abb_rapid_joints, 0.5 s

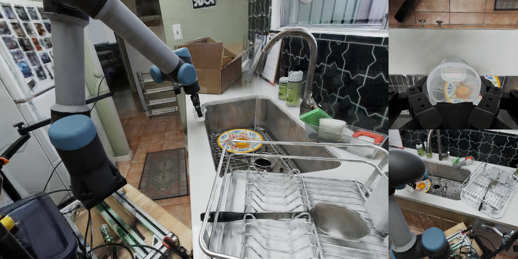R joints -191 -71 119 -146 -96 213, 543 1 302, 11 -13 -99, 71 71 -1, 71. Camera -121 -622 692, 62 63 -47, 66 -74 -13
MoveAbsJ [-191.4,-70.8,119.3,-146.4,-95.6,213.0], vmax, fine, tool0;
g_MoveTo 71.4;

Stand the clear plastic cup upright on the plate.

MoveAbsJ [-192.4,-71.8,116.9,-143.6,-95.4,212.1], vmax, fine, tool0;
g_MoveTo 31.5;
